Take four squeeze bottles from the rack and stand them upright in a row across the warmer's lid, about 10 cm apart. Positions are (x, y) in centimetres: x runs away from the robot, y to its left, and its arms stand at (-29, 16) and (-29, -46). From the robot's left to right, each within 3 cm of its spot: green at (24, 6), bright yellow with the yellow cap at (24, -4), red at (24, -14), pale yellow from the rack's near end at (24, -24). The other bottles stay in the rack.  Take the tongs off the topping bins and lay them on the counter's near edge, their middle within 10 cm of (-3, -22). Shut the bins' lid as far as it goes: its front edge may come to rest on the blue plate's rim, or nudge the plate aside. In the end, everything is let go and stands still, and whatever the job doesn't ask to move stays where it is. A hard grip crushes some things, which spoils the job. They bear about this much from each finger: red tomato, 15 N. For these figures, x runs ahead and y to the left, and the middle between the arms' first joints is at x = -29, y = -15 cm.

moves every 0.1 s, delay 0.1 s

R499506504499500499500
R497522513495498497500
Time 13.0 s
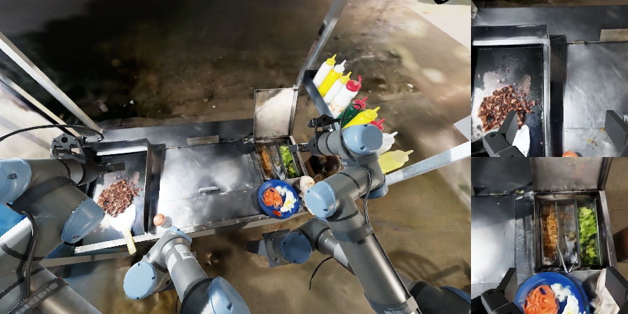C562 R582647340496589545599498513088 L397644311492587548599501515088

R495547526490496494500
R496573535484494493500
R499594537480493492500
R505610533477493493500
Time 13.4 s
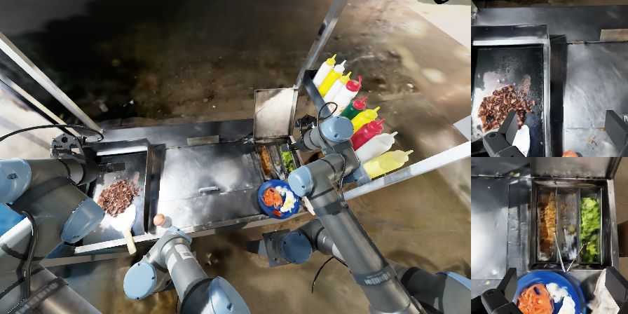C562 R580665350500595532598493519088 L397644311492587548599501515088

R511620523476492494500
R517621511476492496500
R519614499477493497500
R519599491480494499500
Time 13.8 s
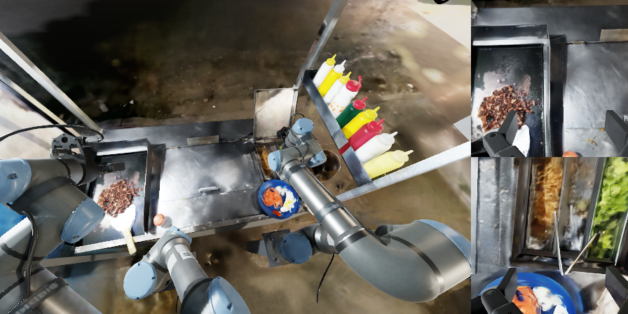C562 R585708358506600503595494531088 L397644311492587548599501515088

R516578487484496500500
R511549489490497501500
R505522494496499500500
R501505498
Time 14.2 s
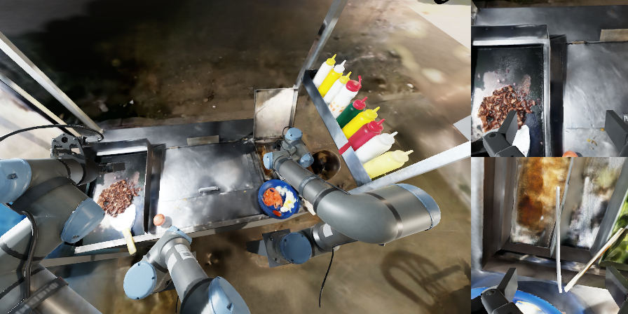C562 R590734354506599485593500536088 L397644311492587548599501515088

hold
hold
hold
hold
R500505501500500500460
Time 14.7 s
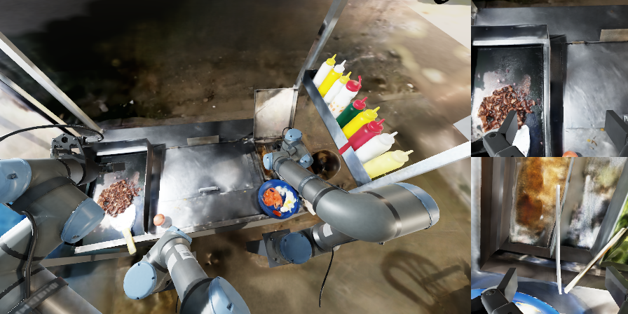C562 R590735354506599485593500536088 L397644311492587548599501515088

R500511502500500500460
R500516502500500500460
R500516501499499500465
R500516501499499500480
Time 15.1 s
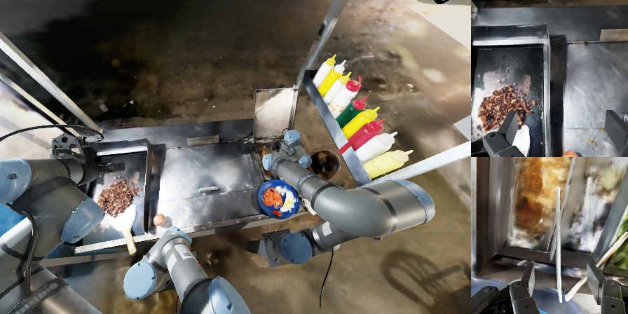C562 R590738354506599485593500537051 L397644311492587548599501515088

R500516501500500500489
R500516501
R501516500
R501516500
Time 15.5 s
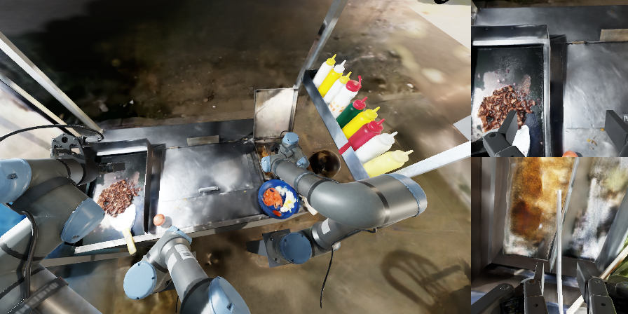C562 R590744355506599485593500537036 L397644311492587548599501515088

R501516500
R501515500
R501514500
R501509500499500500464
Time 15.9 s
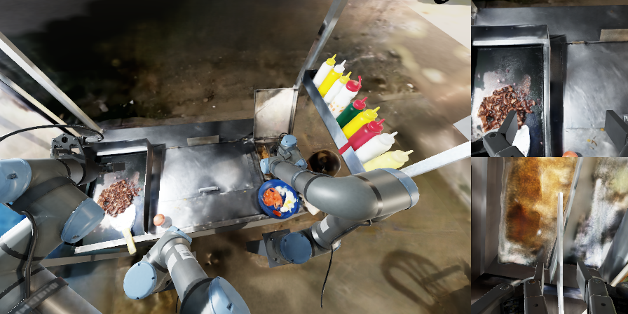C562 R590749355506599485593500537036 L397644311492587548599501515088

R500504500499500500464
R500500500500500500464
R500500500500500500480
R500500500500500500495
